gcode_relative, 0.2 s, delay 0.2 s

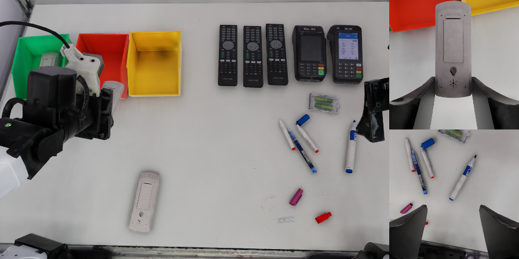R 259 -318 177, 52 12 -84, 22 -97 0, 74. L 298 243 110, 68 -8 -73, -17 -98 -5, 49. Camera 1 3 703, 42 4 -91, 2 -100 -4

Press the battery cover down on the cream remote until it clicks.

T1 G91 G1 X-0.3 Y0.4 Z-0.6 A0.1 B0.1 C0.1 S75.0
T2 G91 G1 X5.3 Y13.5 Z-4.7 A0.7 B1.7 C2.3 S30.3
